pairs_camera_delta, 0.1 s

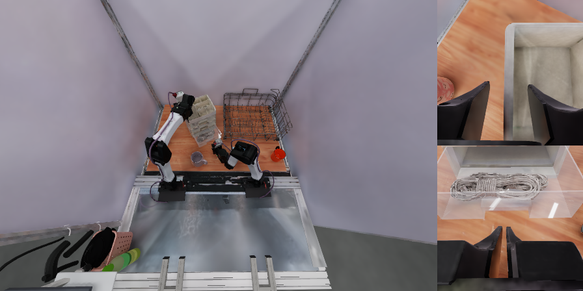R -49 -9 1011, -48 -73 49, 88 -42 24, 5. L -257 -245 899, -42 -40 81, 88 -41 25, 50. Camera 936, 2 -47 -88

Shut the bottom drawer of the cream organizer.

R: position x=-12 y=-20 z=+10 grip=-1 | L: position x=+0 y=-2 z=-2 rotation rx=+0.5 ry=+0.1 rz=+0.1 grip=-43
